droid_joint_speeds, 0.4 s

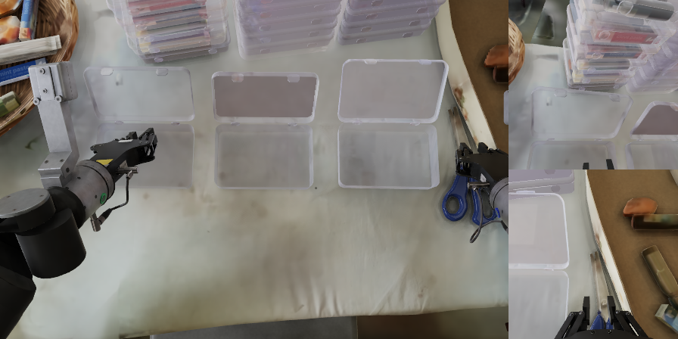R joints -22 61 -16 -111 71 24 -30, 381 -335 66, 62 -1 -79, 0 -100 0, 21. L joints 14 38 18 -124 -75 37 42, 380 173 122, 62 -23 -75, 1 -96 29, 21. Camera 151 5 889, 23 0 -97, 1 -100 0

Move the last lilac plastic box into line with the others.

done
